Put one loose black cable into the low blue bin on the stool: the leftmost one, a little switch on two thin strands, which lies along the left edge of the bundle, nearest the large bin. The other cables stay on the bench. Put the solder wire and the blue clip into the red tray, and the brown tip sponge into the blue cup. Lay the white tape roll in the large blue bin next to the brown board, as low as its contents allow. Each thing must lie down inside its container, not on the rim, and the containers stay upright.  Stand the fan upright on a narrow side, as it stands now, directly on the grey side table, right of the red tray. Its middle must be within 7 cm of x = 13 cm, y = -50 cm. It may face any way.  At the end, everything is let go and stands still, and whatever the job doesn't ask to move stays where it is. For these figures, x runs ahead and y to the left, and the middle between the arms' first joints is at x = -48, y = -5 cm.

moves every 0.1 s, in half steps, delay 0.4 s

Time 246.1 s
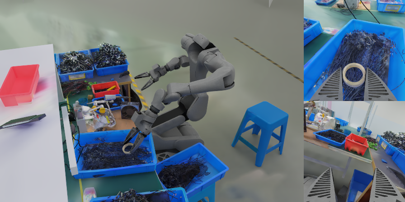C534 R476771706412538471458468585119e636729737 L473763517444575465447501585068e596659552

L502516494500498500515
L501508496500498500515
L501504496500498500511
L501504496
L500502496
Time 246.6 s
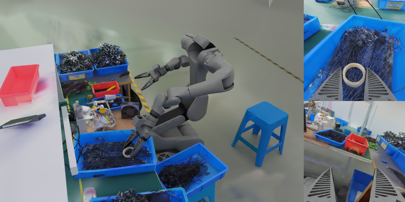C534 R476771706412538471458468585119e636729737 L473769517444575465447501585069e594661551

L499502497
hold
L502488501
L502476501
L503470503
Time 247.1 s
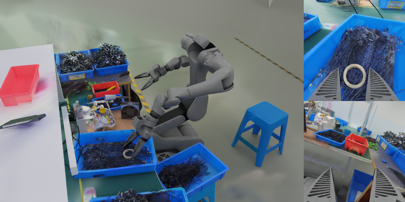C534 R476771706412538471458468585119e636729737 L473769516444575464447501585081e594661551

L503470503
L503478503
L503478503
L503474503
L503470503
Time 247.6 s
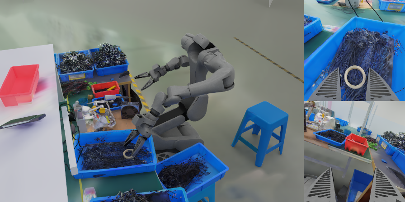C534 R476771706412538471458468585119e636729737 L473765516444575464446501584081e595660551

L503468503
L501476503
L499488504
L501496503
hold
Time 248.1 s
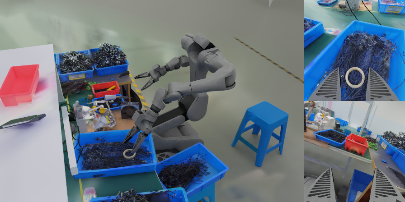C534 R476771706412538471458468585119e636729737 L474759516445575464446501584081e598659552

hold
hold
hold
hold
hold
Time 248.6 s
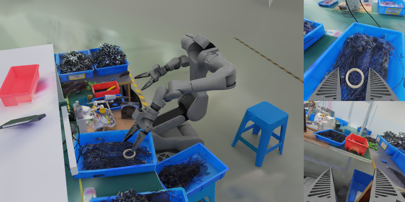C534 R476771706412538471458468585119e636729737 L474757517444575464446500584081e599658552

hold
R502484522485502499460
R503468544471504498460
R506464558465508496460
R506464558465508496476e504492506
R504464559465508496484e500498528
R505468557466506494500
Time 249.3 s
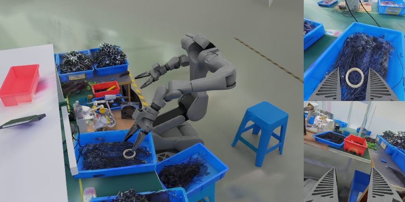C534 R476769709412537469458474587087e636729737 L474757517444575464446501584081e599658552

R490476550473504492500
R473482545479506492500e469540561
R458486533484504490500e452548589
R452494531492502488500
R440498523499500487500
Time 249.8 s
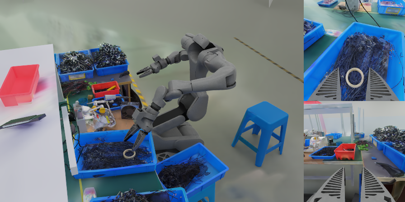C534 R477760723412530464463504593049e635730738 L474757517444575464446501584081e599658552

R429500519503498486500
R451498505503498492500
R449502500509498493500
R437512502513498488500e380526577
R425510502516496487500e356516583
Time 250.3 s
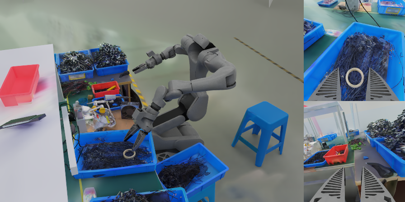C534 R466758733414536464468517593049e620743756 L474757517444575464446501584081e599658552

R425510502517494489500
R422510503519496490500
R430510500517496489500
R451500499513496494500e427456554
R460498500510498495500e450444554
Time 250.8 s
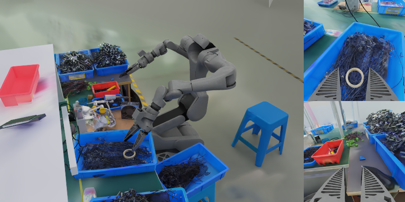C534 R452762734419549467469512594049e592751774 L474757517444575464446501584081e599658552

R465512502509498493500
R467512503509498493500
R472502500506498496500
R477502500506498496500e471460526
R481502499506500496500e480458527
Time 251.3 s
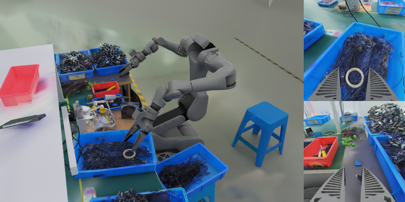C534 R439764734424558471467504594049e569744785 L474757517444575464446501584081e599658552

R486506503
R489506502
R491508501503500497500
R489504500e485476512
R487500500503498499500e485476512
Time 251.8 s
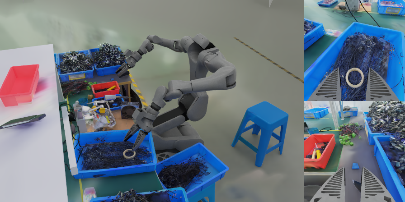C534 R433765735427563473466501594049e560737790 L474757517444575464446501584081e599658552

R494504500
hold
hold
hold
hold
